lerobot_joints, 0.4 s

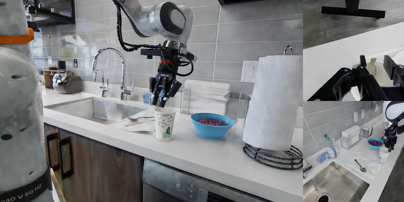R joints -4 -5 8 -128 2 105 -3, 419 37 149, -33 -2 -95, -9 100 1, 35. Camera 6 -419 294, 62 75 -22, 77 -63 3
{"j1.pos": -3.6, "j2.pos": -5.3, "j3.pos": 7.9, "j4.pos": -128.1, "j5.pos": 1.7, "j6.pos": 105.0, "j7.pos": -2.7, "grip.pos": 39}

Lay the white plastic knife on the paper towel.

{"j1.pos": -3.5, "j2.pos": -5.8, "j3.pos": 8.1, "j4.pos": -131.1, "j5.pos": 1.8, "j6.pos": 107.7, "j7.pos": -0.7, "grip.pos": 38}
